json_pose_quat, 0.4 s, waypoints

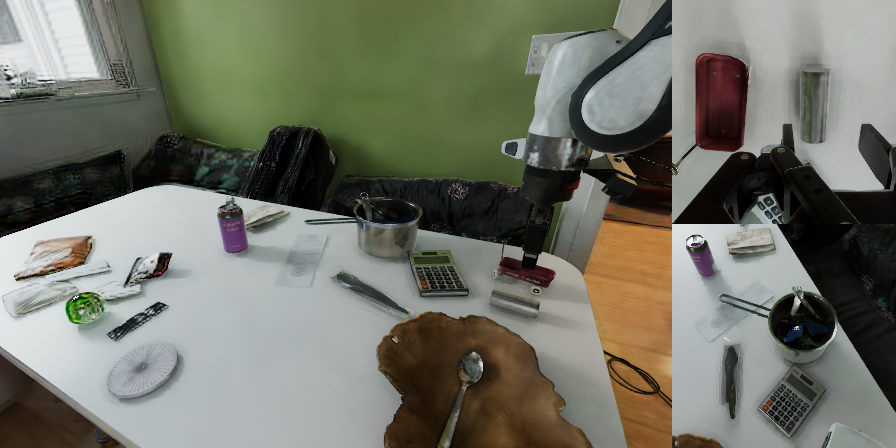R 417 -11 120, -2 1 -100, -31 95 2, 53. Camera 238 568 441, 71 -56 -43, -63 -78 -4
{"arm": {"position": [0.417, -0.011, 0.120], "rotation": [0.010, 0.155, -0.988, -0.009], "gripper": 0.053}}

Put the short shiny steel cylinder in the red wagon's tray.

{"arm": {"position": [0.419, -0.004, 0.023], "rotation": [0.002, 0.161, -0.987, 0.001]}}
